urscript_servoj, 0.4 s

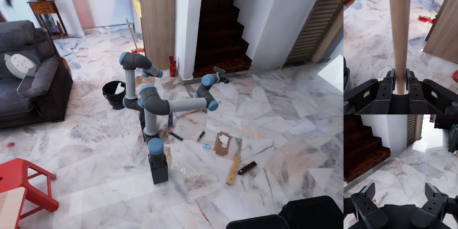R joints -177 -87 97 -163 -63 -11, 637 31 827, 77 50 -41, 53 -85 -3, 85. L joints -124 -76 123 -180 -56 -41, 102 887 531, -14 79 -60, 95 28 15, 16. Camera -94 -995 1653, 19 66 -73, 96 -28 0
servoj([-3.0866, -1.5113, 1.6871, -2.8384, -1.0994, -0.1939]) # right
rq_move(0) # right
servoj([-2.1640, -1.3267, 2.1408, -3.1498, -0.9806, -0.7176]) # left
rq_move(206) # left

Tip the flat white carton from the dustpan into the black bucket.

rq_move(1) # right
servoj([-2.2456, -0.8807, 2.0521, -3.6388, -1.0385, -0.5252]) # left
rq_move(254) # left
